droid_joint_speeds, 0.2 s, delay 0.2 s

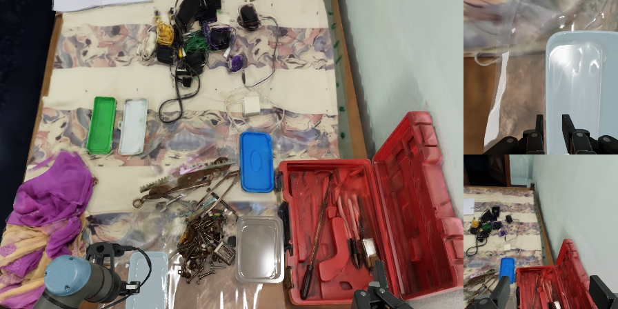R joints 68 -134 79 -90 -82 -13, 256 -225 727, 81 -18 -56, -14 -98 11, 88. L joints 61 -106 147 -135 -97 -29, 309 248 65, 2 -15 -99, 0 -99 15, 24. Camera 195 -25 1153, 42 -1 -91, -1 -100 0

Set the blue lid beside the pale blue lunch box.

[0.00, 0.00, 0.00, 0.00, 0.00, 0.00, 0.00, -0.22, 0.71, -0.55, -0.11, 0.09, -0.19, 0.73]
